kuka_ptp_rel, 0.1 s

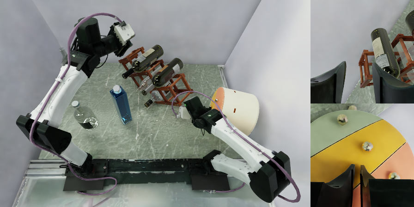R joints 31 61 42 -45 40 -61, 244 -313 162, 61 -38 -69, 75 1 66, 6. L joints -21 93 103 -19 23 39, 447 90 430, 71 -69 -14, -63 -54 -57, 40. Camera -126 -3 854, 52 -4 -85, -1 -100 4

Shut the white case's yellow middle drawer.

R: PTP_REL {A1 0.03, A2 -0.09, A3 -0.11, A4 0.10, A5 0.05, A6 -0.09}
L: GRIP(40.2)
